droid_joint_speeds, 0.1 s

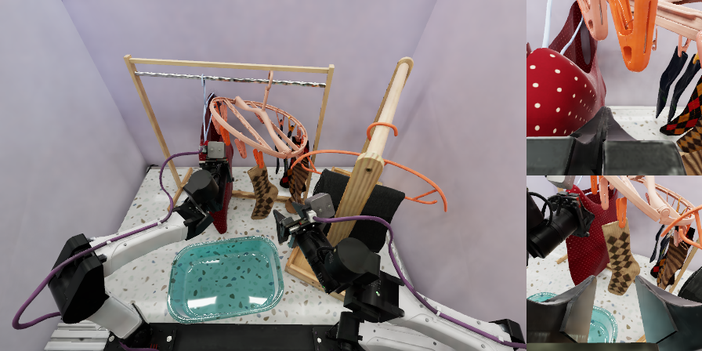R joints 67 40 49 1 41 -8, 204 -114 399, 89 44 12, 44 -90 2, 46. L joints -41 91 67 35 -41 7, 433 75 354, 99 -1 14, -1 -100 2, 0. Camera -121 -67 851, 69 2 -72, 1 -100 -1

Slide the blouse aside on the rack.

[0.00, 0.00, 0.00, 0.00, 0.00, 0.00, 0.48, 0.38, -0.23, -0.21, -0.08, 0.48, -0.07, 1.00]
